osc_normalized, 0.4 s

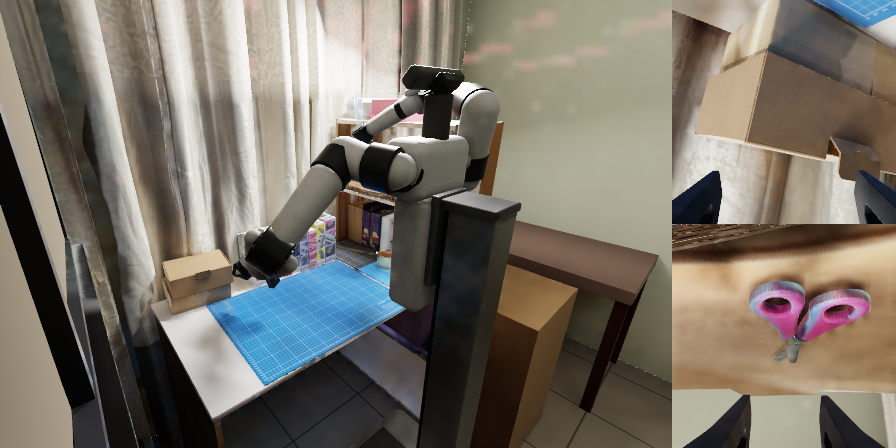R 472 -357 411, -9 -64 -77, 99 -14 0, 31. L 516 260 160, 79 24 -57, -42 88 -21, 61. Camera -440 664 679, 71 -62 -34, -66 -76 0

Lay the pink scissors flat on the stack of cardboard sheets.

done
